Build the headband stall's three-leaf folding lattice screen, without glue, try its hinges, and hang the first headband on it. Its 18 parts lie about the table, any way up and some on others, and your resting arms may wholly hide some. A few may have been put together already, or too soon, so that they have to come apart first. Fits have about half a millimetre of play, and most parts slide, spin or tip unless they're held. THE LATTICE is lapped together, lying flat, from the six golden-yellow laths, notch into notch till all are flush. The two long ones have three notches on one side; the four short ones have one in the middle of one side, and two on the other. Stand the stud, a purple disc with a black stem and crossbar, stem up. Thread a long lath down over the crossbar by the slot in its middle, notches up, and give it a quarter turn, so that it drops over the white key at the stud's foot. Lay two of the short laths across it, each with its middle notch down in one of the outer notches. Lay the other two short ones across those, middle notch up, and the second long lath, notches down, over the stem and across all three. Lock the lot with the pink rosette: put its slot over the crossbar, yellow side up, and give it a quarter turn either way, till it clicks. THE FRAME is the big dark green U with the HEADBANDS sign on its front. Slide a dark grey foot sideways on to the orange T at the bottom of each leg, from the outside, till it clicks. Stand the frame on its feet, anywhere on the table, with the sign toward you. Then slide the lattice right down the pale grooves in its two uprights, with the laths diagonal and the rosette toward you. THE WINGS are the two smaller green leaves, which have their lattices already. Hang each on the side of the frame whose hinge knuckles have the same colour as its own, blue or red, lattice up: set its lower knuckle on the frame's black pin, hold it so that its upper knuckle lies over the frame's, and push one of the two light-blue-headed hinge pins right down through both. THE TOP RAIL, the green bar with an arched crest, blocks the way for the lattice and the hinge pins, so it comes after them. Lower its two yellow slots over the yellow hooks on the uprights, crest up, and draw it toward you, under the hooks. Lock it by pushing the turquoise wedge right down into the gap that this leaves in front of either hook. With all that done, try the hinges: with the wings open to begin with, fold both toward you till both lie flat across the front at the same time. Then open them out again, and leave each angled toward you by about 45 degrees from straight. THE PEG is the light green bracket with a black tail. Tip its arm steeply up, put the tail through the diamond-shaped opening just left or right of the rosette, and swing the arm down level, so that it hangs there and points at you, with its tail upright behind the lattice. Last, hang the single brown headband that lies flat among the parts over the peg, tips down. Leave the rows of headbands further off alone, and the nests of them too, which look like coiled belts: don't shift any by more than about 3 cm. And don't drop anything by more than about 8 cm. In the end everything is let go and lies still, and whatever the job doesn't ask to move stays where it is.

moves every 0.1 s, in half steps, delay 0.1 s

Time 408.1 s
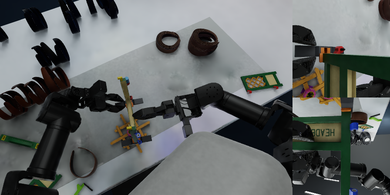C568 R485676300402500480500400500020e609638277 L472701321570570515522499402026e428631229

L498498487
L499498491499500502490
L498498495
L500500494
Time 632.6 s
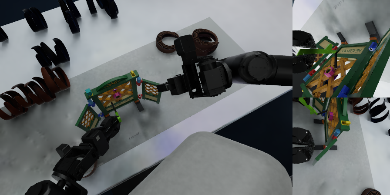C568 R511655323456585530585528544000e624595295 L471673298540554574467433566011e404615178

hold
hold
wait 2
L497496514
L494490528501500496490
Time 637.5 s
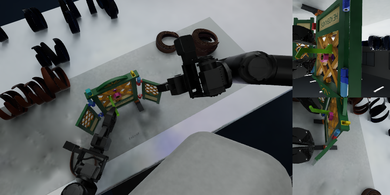C568 R511655323456585530585528544000e624595295 L466677309529501596499400502026e422638174

hold
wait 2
L490500479
L483500458
L477502447
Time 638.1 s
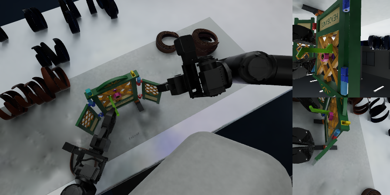C568 R511655323456585530585528544000e624595295 L465677307529501596499400501027e421636172

L479500446
L488502451491506512500
L500506453485512524500
L501502456483516528500
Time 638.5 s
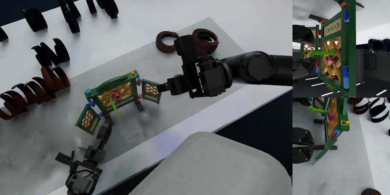C568 R511655323456585530585528544000e624595295 L462678297531507595505400506027e416628166

L501504456482518525500
L501502456483518528500
L501502458483516528500e473442486
L498502459484516526500e476442489
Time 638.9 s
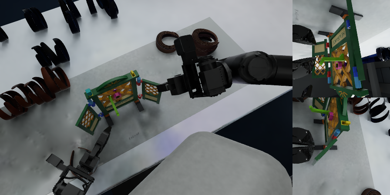C568 R511655323456585530585528544000e624595295 L462680288539527588526405517027e408616163

L497504456483518528500
L492506457483518528500
L491504461483518528500
L486506463483516528500
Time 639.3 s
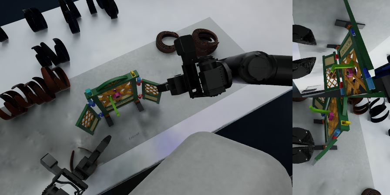C568 R511655323456585530585528544000e624595295 L461682278542546578547415525027e404604162

L486504463483516528500
L483506464483518528500
L481508465483518528500
L477510468483516528500
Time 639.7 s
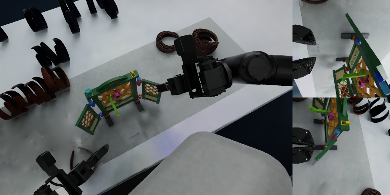C568 R511655323456585530585528544000e624595295 L458685270539564566566430529027e401595163

L479510471484516526500
L477512475484518526500
L475514476483518528500
L475516480485516529500
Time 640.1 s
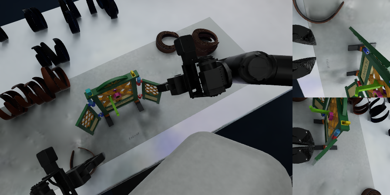C568 R511655323456585530585528544000e624595295 L453689262532580551582449528027e400593164

L476520483486516527500
L480524486484516526500
L477526492484516526500
L482524496487516523500
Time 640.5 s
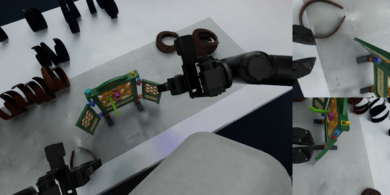C568 R511655323456585530585528544000e624595295 L447695257519591537593471522027e401600167

L486520497489512519500
L491518497490510516500e514552520
L497510501495506507500e511534510
L499508504496504505500
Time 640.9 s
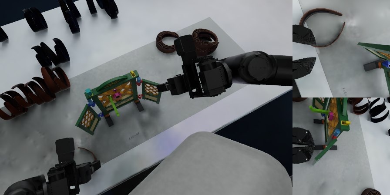C568 R511655323456585530585528544000e624595295 L444699256509596528598486516027e403611171

L494512498495504509500
L498510499495504507500
L497510497495504507500
L496508499495504507500
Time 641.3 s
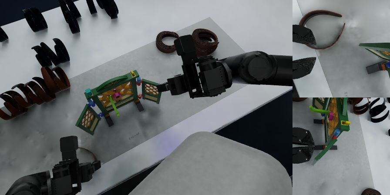C568 R511655323456585530585528544000e624595295 L443701255504597524599492514027e404615174

L499508497496504505500
L499508497496504505500
L497508497496504505500
L502504501
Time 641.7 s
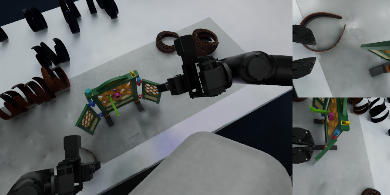C568 R511655323456585530585528544000e624595295 L442703255501598521599497511027e405617176

hold
hold
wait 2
L502512505500498500500
L503526510500494500500
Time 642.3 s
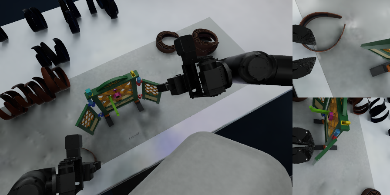C568 R511655323456585530585528544000e624595295 L442704255500598521599498511027e405618177

L502520505
L504520501
L501522503
L504522501
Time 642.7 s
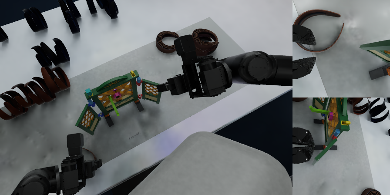C568 R511655323456585530585528544000e624595295 L442708257499598521599498513027e407621178

L503514499
L503512499
L502512501
L503512499
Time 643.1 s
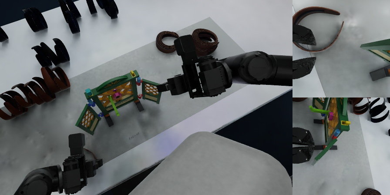C568 R511655323456585530585528544000e624595295 L442710257499598521599498513027e408622178

L502512501
L502512501
L503512499
L503508499
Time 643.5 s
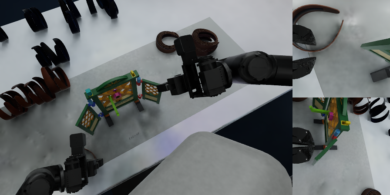C568 R511655323456585530585528544000e624595295 L442712258499598521599498513027e408624179

L503504499498500499473
L501502498498500499473
L500502500500500500481
hold
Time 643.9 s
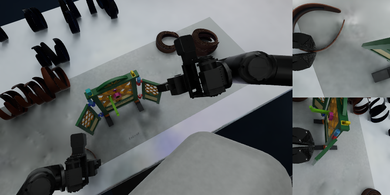C568 R511655323456585530585528544000e624595295 L442713257500598520599497513004e408624179

hold
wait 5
L501472498503494492498
L501444498505488487498
L492446504509478482498
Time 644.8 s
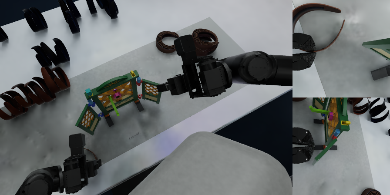C568 R511655323456585530585528544000e624595295 L444710257503598521598493516003e407622177

L496462505508474477498
L496470499506474477498
L497470501509472476498
L497470501509472476498
